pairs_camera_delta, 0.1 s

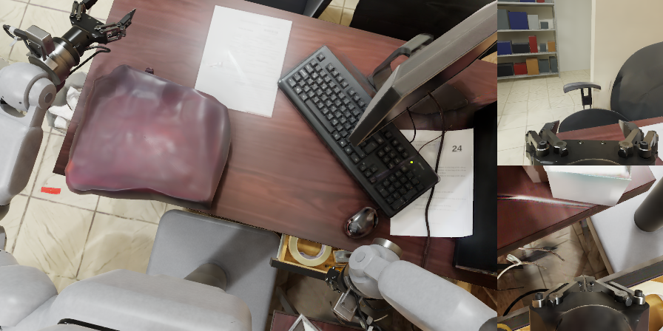R 216 317 979, -7 40 91, -83 -53 17, 2. L -305 -382 886, 48 -77 43, 87 49 -9, 88. Camera 1135, 0 -16 -99

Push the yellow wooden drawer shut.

R: position x=+11 y=-39 z=+5 rotation rx=+9.1 ry=+2.6 rz=+0.1 grip=+1
